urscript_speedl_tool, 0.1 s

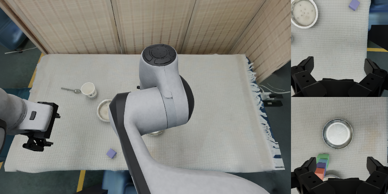R 25 581 209, 0 100 0, -12 0 -99, 85. L -322 540 115, 1 100 2, -5 2 -100, 85. Camera 858, 0 91 40, 100 0 0

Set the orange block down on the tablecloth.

speedl(in_tool([-0.093, -0.060, 0.024, 0.03, 0.00, 0.09]), a=5) # right
rq_move(0) # right
speedl(in_tool([0.000, 0.000, 0.000, 0.00, 0.00, 0.00]), a=5) # left
rq_move(0) # left
